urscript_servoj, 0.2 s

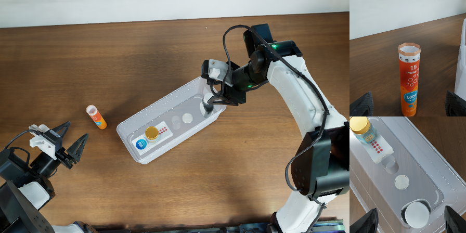R joints 7 109 91 -63 -38 -71, 380 -95 161, 4 62 -78, 99 -11 -4, 56. L joints 41 92 19 39 75 33, 300 291 121, 80 -59 -13, -59 -81 0, 63. Camera 36 25 893, 36 -1 -93, -5 -100 0
servoj([0.1232, 1.9109, 1.5953, -1.1038, -0.6549, -1.2374]) # right
rq_move(111) # right
servoj([0.7148, 1.6089, 0.3256, 0.6814, 1.3134, 0.5838]) # left
rq_move(92) # left

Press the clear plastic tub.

servoj([0.1144, 1.8893, 1.6325, -1.1187, -0.6696, -1.2459]) # right
rq_move(110) # right
rq_move(91) # left
